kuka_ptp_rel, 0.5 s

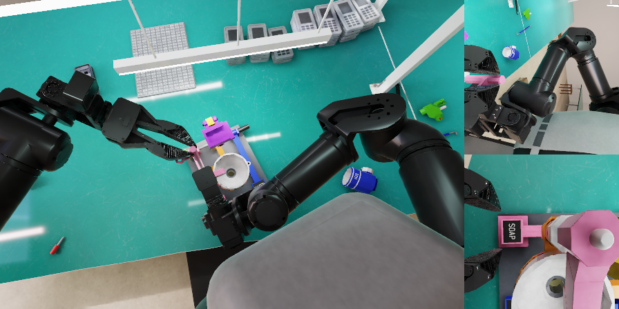R joints -74 -12 116 -120 -137 -15 -78, 224 74 61, 19 5 -98, 24 -97 0, 56. L joints -63 62 -69 -98 58 -3 -85, 339 103 345, -49 -83 -27, -86 51 -1, 13. Camera 168 51 861, 27 -6 -96, -21 -98 0

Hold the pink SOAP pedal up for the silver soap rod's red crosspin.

R: PTP_REL {A1 0.50, A2 1.06, A3 2.24, A4 3.42, A5 0.31, A6 0.22, A7 3.09}
R: GRIP(52.0)
L: GRIP(0.0)
